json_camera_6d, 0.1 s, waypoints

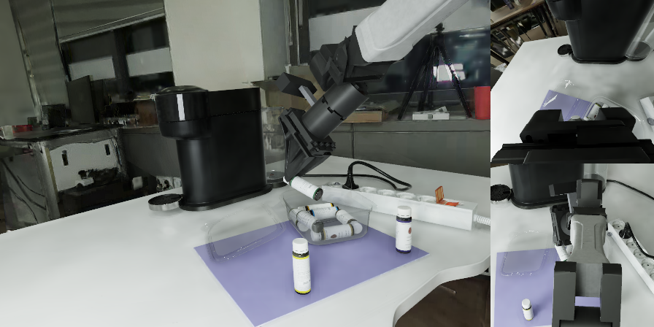R 91 23 622, -58 61 55, 69 0 73, 18. Camera 294, -9 -97 -22
{"arm": {"position": [0.091, 0.023, 0.622], "rotation": [-0.441, -0.796, 0.416, 0.686, 0.000, 0.728], "gripper": 0.018}}

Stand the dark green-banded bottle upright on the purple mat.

{"arm": {"position": [0.047, 0.031, 0.566], "rotation": [-0.682, -0.712, 0.167, 0.346, -0.112, 0.932], "gripper": 0.005}}
